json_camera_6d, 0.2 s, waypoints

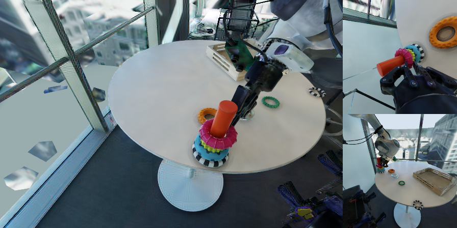R 156 22 441, -53 83 16, 55 19 82, 25. Camera 438, 0 -70 -71
{"arm": {"position": [0.156, 0.022, 0.441], "rotation": [-0.648, -0.523, 0.554, 0.545, 0.190, 0.816], "gripper": 0.025}}

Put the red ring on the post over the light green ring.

{"arm": {"position": [0.149, 0.030, 0.454], "rotation": [-0.662, -0.527, 0.533, 0.524, 0.182, 0.832], "gripper": 0.000}}
